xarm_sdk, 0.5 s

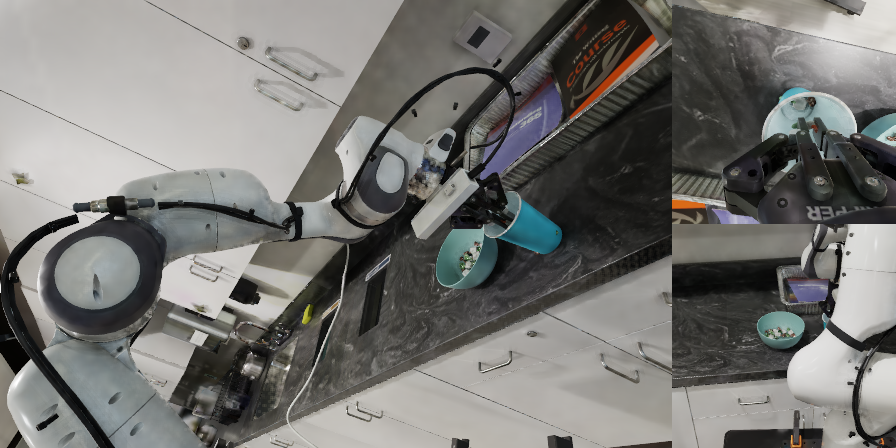R 585 -70 104, 0 1 -100, -26 97 1, 14. Camera 73 -539 541, 57 80 -21, 24 -40 -88
arm.set_servo_cartesian([585.1, -69.8, 103.9, 179.3, 0.3, -164.9])
arm.set_gripper_position(134)

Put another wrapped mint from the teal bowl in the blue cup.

arm.set_servo_cartesian([588.4, -72.7, 94.7, 179.7, 0.2, -164.9])
arm.set_gripper_position(279)
